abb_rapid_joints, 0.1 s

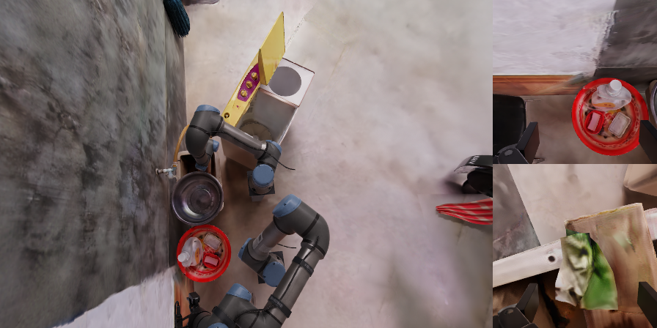R joints -115 -150 -116 0 92 82, 415 -581 520, 8 0 -100, -95 32 -8, 88. L joints -45 -53 -111 -84 70 41, 375 308 1202, 48 -1 -88, 0 -100 1, 88. Camera 116 -1 2259, -2 -25 -97, -100 10 0
T_ROB_R: MoveAbsJ [-115.4,-150.1,-115.6,0.0,91.8,82.4], vmax, fine, tool0;
T_ROB_R: g_MoveTo 87.6;
T_ROB_L: MoveAbsJ [-45.1,-53.4,-111.5,-84.2,69.6,40.5], vmax, fine, tool0;
T_ROB_L: g_MoveTo 87.6;

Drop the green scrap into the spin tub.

T_ROB_R: MoveAbsJ [-115.3,-150.5,-115.4,0.3,91.8,82.5], vmax, fine, tool0;
